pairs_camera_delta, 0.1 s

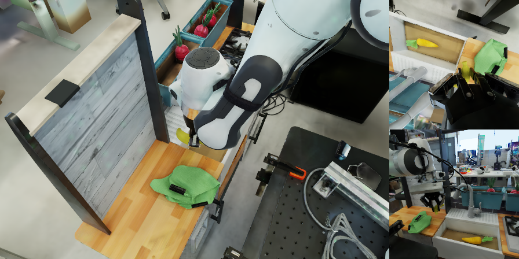R 3 31 910, -4 52 85, -12 85 -52, 27. Camera 857, 0 -58 -81

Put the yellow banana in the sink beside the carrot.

position x=+12 y=-14 z=-10 rotation rx=+0.3 ry=+10.8 rz=+17.5 grip=-27
